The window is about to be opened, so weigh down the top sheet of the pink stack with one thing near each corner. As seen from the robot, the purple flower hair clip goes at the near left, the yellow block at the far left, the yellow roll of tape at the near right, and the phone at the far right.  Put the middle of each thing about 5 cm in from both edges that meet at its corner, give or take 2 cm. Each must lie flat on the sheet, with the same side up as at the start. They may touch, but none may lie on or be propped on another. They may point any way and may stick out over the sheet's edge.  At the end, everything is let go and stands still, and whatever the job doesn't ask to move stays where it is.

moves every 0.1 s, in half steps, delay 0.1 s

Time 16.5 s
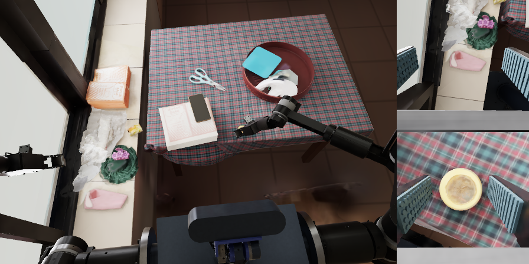C563 R543800404478590537586500551059 L382702324497595532598497518085

R500500500500500500493
R500500500500500500493
R500500500500500500493
R500500500500500500493
R500500500500500500493
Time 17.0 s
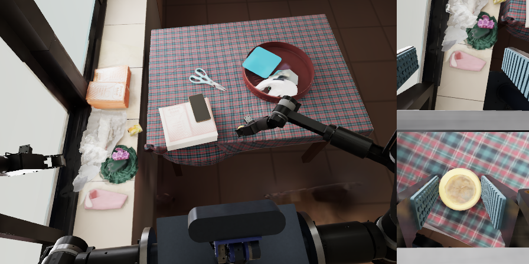C563 R543800404478590537586500551045 L382702324497595532598497518085

R500500500500500500495
R500500500500500500495
R500488500500500500507
R500476500
R502472500
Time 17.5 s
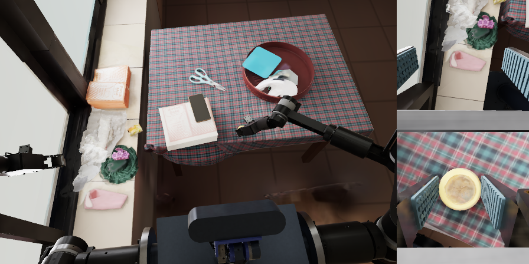C563 R542798404478590537586500551045 L382702324497595532598497518085

R502472500
R500482502
R500482502
R502476500
R500472500
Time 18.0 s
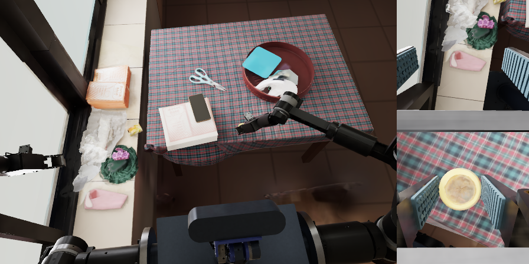C563 R542792404478590537586500551045 L382702324497595532598497518085

R500470500
R500482500
R502494500
hold
hold
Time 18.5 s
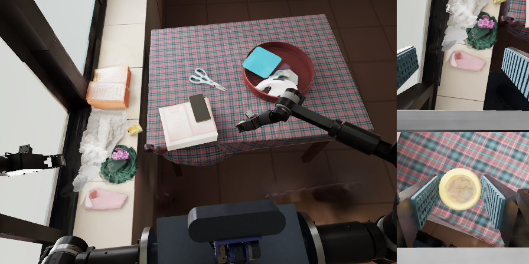C563 R543788404478590537586500551045 L382702324497595532598497518085

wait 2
R490498503
R463492506
R429482509498504500500
R401472508
R379464499500504500500
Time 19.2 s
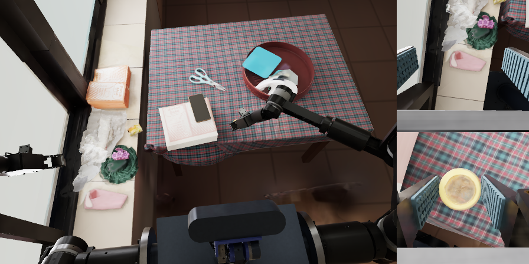C563 R530785406479591536587500549045 L382702324497595532598497518085

R371462488502506500500
R377462481502504500500
R392464475500504500500
R414472473
R446482480
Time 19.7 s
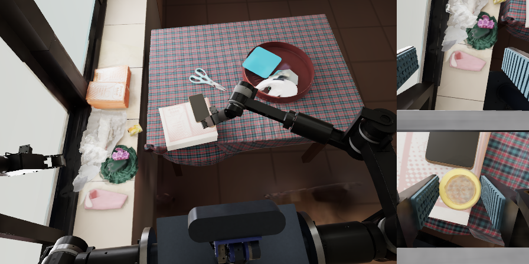C563 R501776401481591538590500544045 L382702324497595532598497518085

R479492492
R494498497
hold
hold
hold
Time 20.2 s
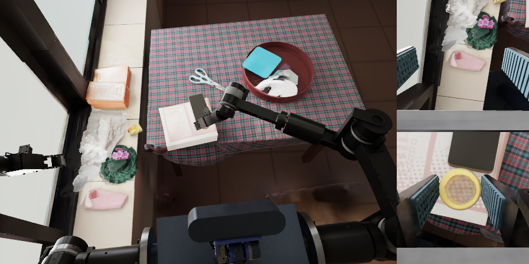C563 R498775400481591538589500545045 L382702324497595532598497518085

hold
R500510500
R500518500
R500520500
R498522500
R498524500
R498522500
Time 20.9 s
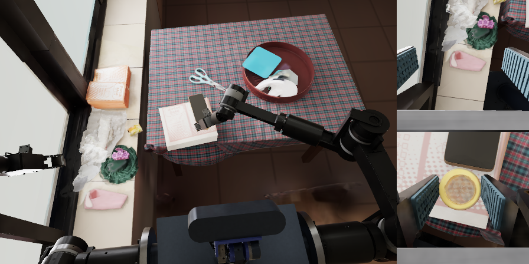C563 R499780401481591538590500544045 L382702324497595532598497518085

R500512500
R500512500
R500514500
R500514500
R498510500
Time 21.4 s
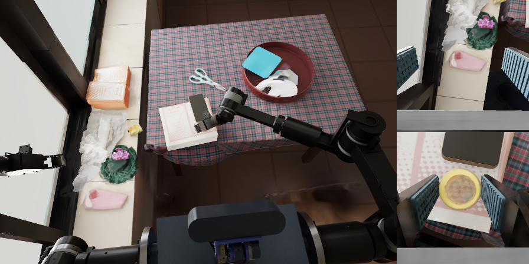C563 R499783401481591538590500544045 L382702324497595532598497518085

R500510500
R500506500502502500516
R500502500500502500516
R500500500500500500512
hold
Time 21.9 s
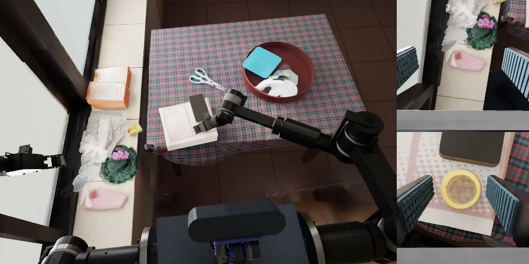C563 R499785401482591538590500543059 L382702324497595532598497518085

hold
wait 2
R500488500
R500476500
R500472500
R502472500
